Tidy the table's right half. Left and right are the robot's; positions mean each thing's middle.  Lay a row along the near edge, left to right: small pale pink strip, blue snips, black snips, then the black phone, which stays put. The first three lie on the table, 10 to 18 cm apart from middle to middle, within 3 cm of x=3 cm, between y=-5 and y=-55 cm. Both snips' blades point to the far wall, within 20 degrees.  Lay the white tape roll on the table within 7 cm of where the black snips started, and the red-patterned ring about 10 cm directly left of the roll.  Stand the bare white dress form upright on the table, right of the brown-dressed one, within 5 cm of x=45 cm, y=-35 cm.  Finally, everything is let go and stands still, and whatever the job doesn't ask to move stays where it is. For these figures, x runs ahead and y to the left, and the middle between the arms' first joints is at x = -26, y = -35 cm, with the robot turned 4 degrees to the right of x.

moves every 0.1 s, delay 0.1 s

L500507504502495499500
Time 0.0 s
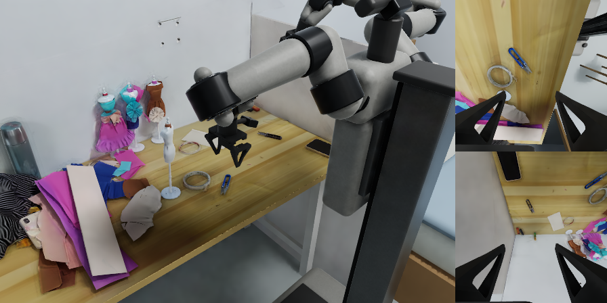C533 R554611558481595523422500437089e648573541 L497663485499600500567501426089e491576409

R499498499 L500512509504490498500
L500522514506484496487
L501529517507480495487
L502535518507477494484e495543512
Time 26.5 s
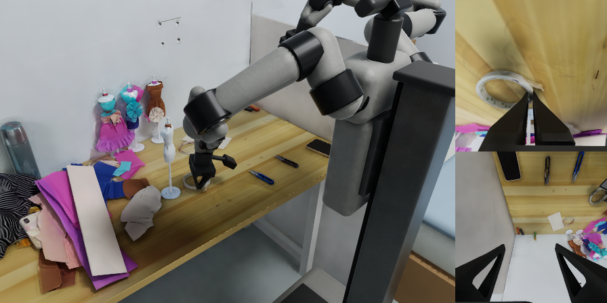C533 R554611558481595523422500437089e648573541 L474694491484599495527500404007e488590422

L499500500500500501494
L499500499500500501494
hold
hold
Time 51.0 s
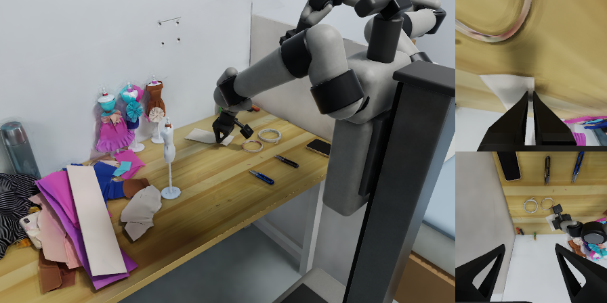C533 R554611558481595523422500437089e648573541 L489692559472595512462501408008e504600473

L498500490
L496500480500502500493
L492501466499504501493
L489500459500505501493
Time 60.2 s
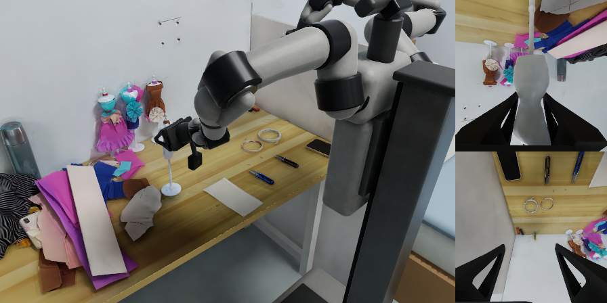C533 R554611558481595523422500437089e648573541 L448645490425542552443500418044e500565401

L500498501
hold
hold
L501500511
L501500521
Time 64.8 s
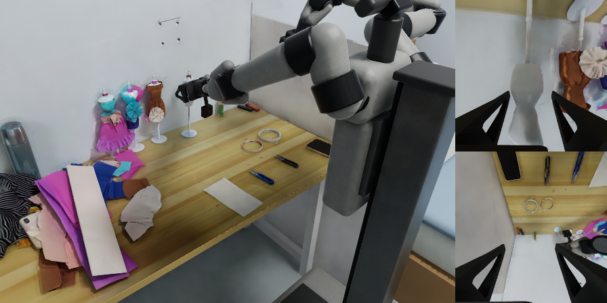C533 R554611558481595523422500437089e648573541 L455651585434541563430499428075e502595472

L513496487
L518496481
L515496475
L518491471
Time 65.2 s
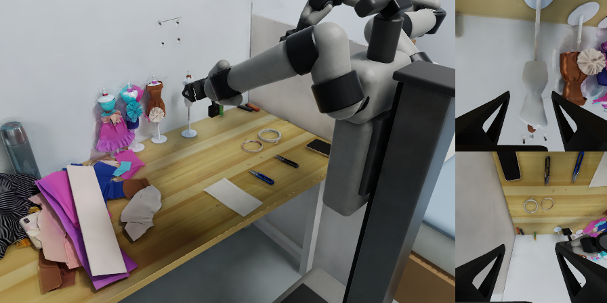C533 R554611558481595523422500437089e648573541 L463649581436542564429500429075e498593466

L522488470
L518490475
L512493480
L503497487
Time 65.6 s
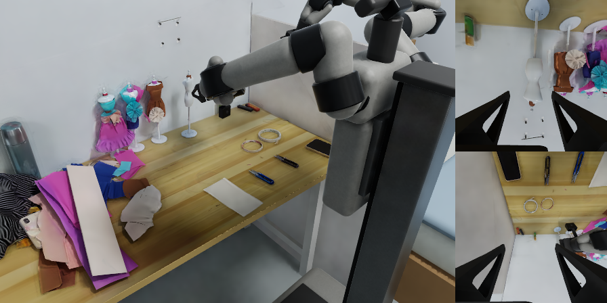C533 R554611558481595523422500437089e648573541 L473644571436541565429500429075e494588458

L499500493
L498502497
L499502497
L499502498
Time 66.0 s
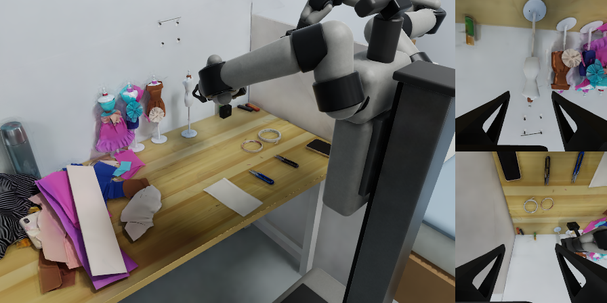C533 R554611558481595523422500437089e648573541 L473643570435541564430500429075e493586456

L499502498
L500502498
hold
hold
hold
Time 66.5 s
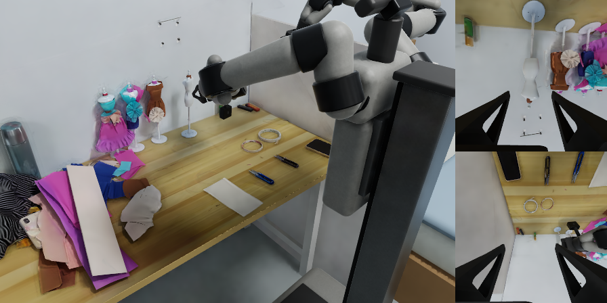C533 R554611558481595523422500437089e648573541 L473644569435541564430500429075e493586456

hold
hold
hold
hold
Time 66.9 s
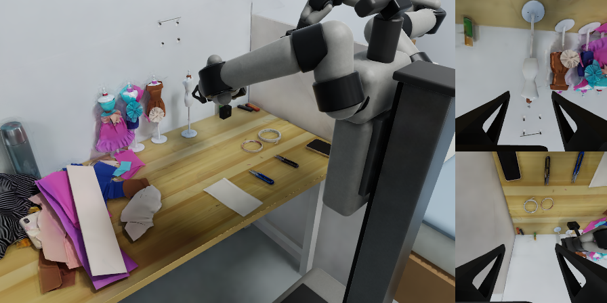C533 R554611558481595523422500437089e648573541 L473644569435541564430499429075e493586456

hold
hold
hold
hold
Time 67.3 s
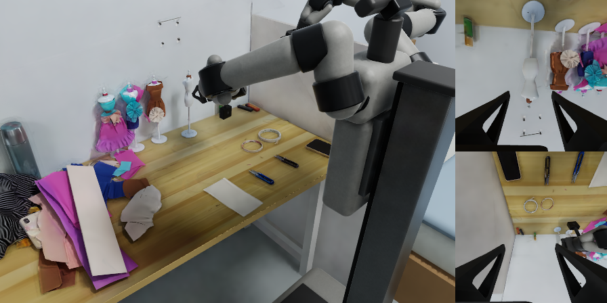C533 R554611558481595523422500437089e648573541 L473644569435541564430499429075e493586456

hold
hold
hold
hold
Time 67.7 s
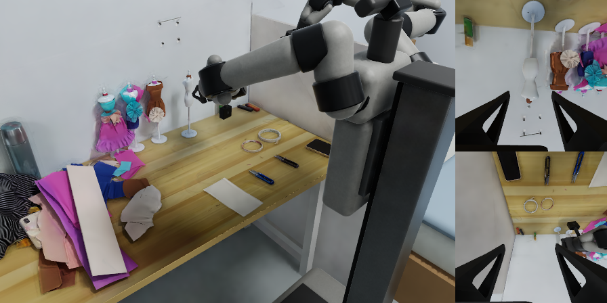C533 R554611558481595523422500437089e648573541 L473644569435541564430499429075e493586456

done
